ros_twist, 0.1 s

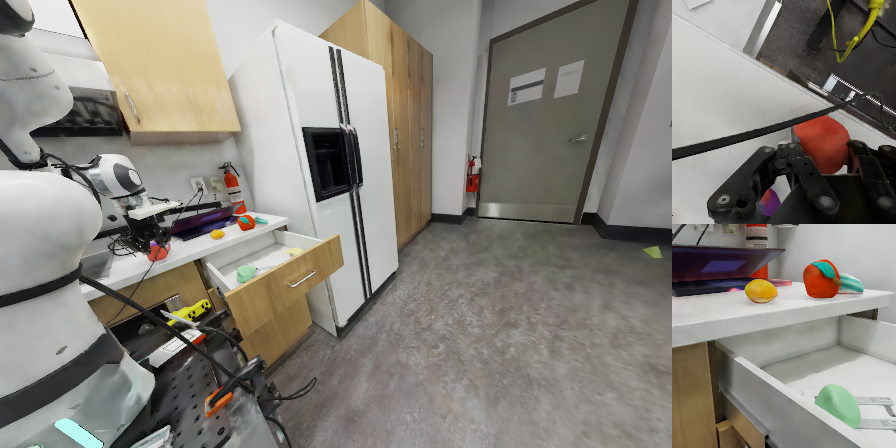R 111 485 228, 0 -3 -100, -83 -56 1, 39. Camera 193 -447 452, 62 72 -31, 72 -68 -15

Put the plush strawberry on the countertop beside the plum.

twist: {linear: {x: 0.000, y: 0.005, z: -0.004}, angular: {x: 0.02, y: -0.02, z: 0.00}}
gripper: {position: 0.072}
